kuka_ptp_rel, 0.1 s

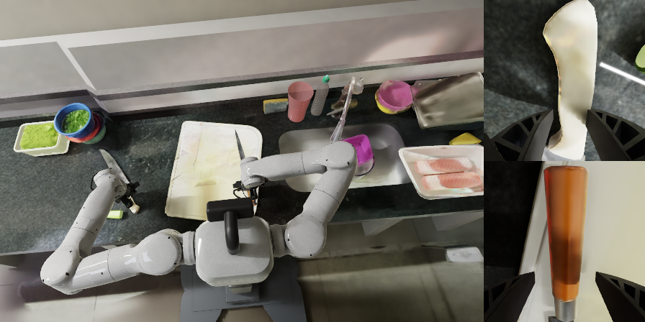R joints 8 -49 -27 -126 -20 -7 68, 320 -81 29, 17 1 -99, -11 99 -1, 57. L joints -21 10 35 -111 39 -39 -60, 327 469 23, 21 12 -97, -50 86 0, 39. Camera -175 -21 1219, 47 -3 -88, -9 -100 -2

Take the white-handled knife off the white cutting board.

R: PTP_REL {A1 0.02, A2 0.01, A3 0.02, A4 -0.06, A5 0.06, A6 0.22, A7 0.05}
R: GRIP(14.7)
L: GRIP(61.5)
